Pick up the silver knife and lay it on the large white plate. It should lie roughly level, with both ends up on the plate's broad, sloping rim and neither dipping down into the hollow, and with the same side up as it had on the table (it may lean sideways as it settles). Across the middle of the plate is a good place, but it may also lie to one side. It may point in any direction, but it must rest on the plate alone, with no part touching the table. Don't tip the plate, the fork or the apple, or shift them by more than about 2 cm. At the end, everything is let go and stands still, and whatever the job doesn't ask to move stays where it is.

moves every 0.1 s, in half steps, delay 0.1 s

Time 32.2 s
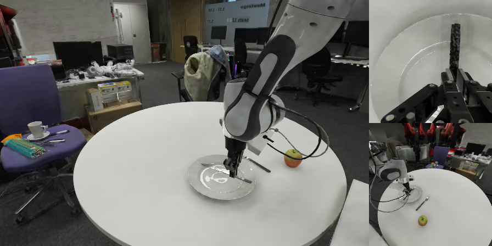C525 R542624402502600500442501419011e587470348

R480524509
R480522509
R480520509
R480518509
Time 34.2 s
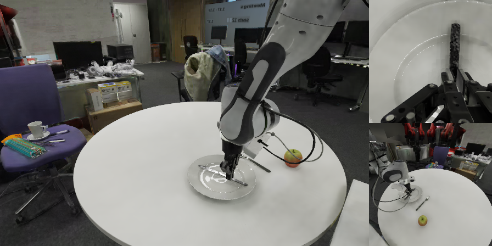C525 R540628404500600499441500420011e584473351

R503496497500500500517
R503496497500500500508
R503498497
R503498497
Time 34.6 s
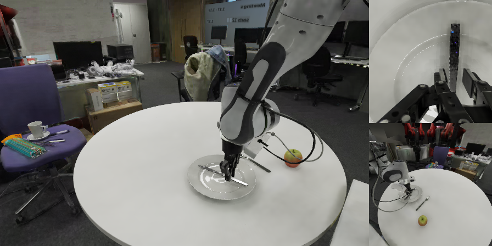C525 R540628403500600499441500420028e584473351

hold
hold
hold
hold
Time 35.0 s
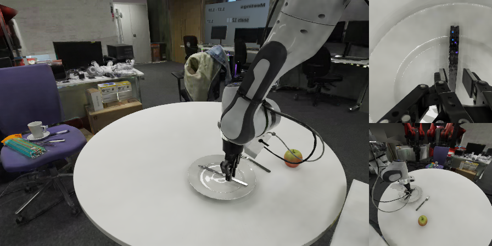C525 R540627403500600499441500420028e584472350

hold
R499482502502500499520
R497464503502500499520
R493430504500500500537
R493404504499500498528
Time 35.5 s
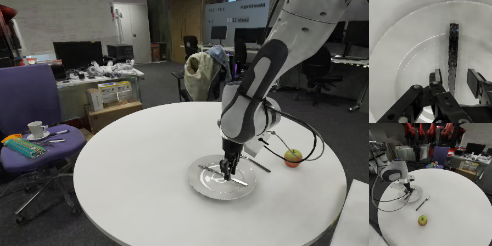C525 R539625404499600500441500419044e586471349

R489384507499500498539
R488376509499500496531
R488392509499502496522
R490412509498504494513
